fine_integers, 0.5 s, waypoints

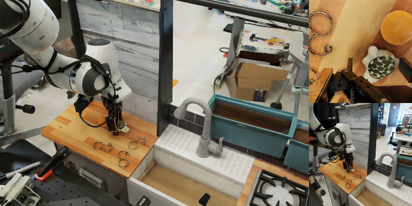R 606 208 128, 2 -8 -100, 84 54 -2, 76. Camera 80 -349 882, 61 45 -65, 60 -80 0
60625,20831,12844,14748,27090,-890,7562

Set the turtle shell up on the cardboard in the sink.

61363,21031,12060,14678,26913,-623,7528
